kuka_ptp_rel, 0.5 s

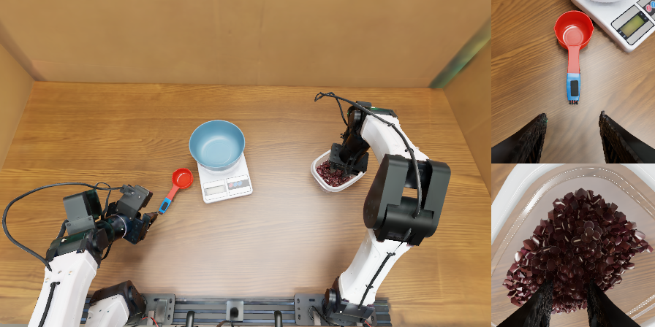R joints -8 119 89 -66 -1 10, 372 -308 57, -5 1 -100, -30 -95 0, 28. L joints 18 54 24 -31 28 39, 231 242 86, 55 -31 -77, -48 -88 0, 51. Camera 13 -18 799, 46 -1 -89, 0 -100 1

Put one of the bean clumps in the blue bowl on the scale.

R: PTP_REL {A1 -0.05, A2 -0.06, A3 -0.28, A4 0.21, A5 -0.19, A6 -0.02}
R: GRIP(19.2)
L: GRIP(49.8)
